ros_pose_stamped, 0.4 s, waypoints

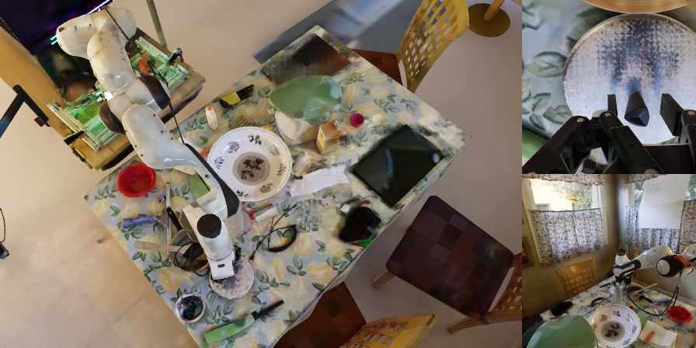R 799 -243 51, 19 -7 -98, -13 99 -9, 45. Camera 1058 -374 1369, -29 33 -90, 75 66 0
pose: {position: {x: 0.7991, y: -0.2427, z: 0.0514}, orientation: {x: -0.071, y: 0.992, z: -0.039, w: 0.094}}
gripper: {position: 0.0455}

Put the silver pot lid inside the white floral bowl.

pose: {position: {x: 0.7997, y: -0.2423, z: 0.0507}, orientation: {x: -0.074, y: 0.992, z: -0.037, w: 0.097}}
gripper: {position: 0.0369}
